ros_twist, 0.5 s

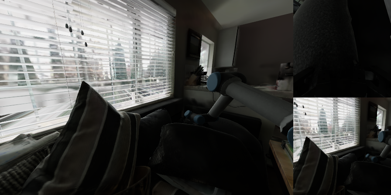R 481 -480 261, -57 -50 -65, 4 78 -63, 33. Camera 305 622 826, 66 -72 -21, -74 -67 -3

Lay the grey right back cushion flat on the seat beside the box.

twist: {linear: {x: 0.001, y: 0.001, z: 0.001}, angular: {x: 0.00, y: 0.00, z: -0.01}}
gripper: {position: 0.064}
